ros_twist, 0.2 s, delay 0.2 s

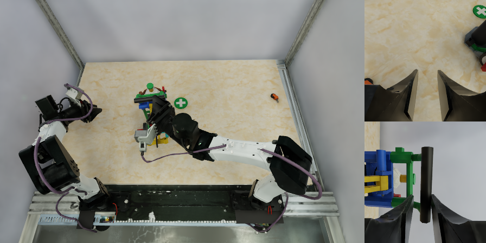R 287 79 304, 67 74 -3, 2 3 100, 26. L 369 362 145, 76 -56 -33, -56 -82 9, 30. Camera -158 -46 946, 49 4 -87, 1 -100 -4

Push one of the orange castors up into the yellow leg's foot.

right_twist: {linear: {x: -0.001, y: 0.000, z: -0.003}, angular: {x: 0.00, y: 0.00, z: 0.02}}
right_gripper: {position: 0.023}
left_twist: {linear: {x: 0.048, y: 0.107, z: -0.077}, angular: {x: 0.21, y: 0.32, z: 0.23}}
left_gripper: {position: 0.030}
